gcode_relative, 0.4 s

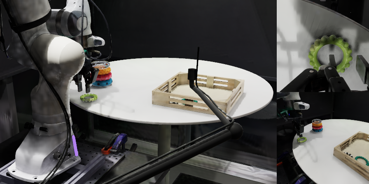R 327 108 39, 0 -2 -100, 2 100 -2, 34. Camera -813 -697 503, 85 42 -32, 45 -89 0

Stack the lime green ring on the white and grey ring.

G91 G1 X0.7 Y0.1 Z-0.4 A-0.1 B0.0 C-0.1 S34.2
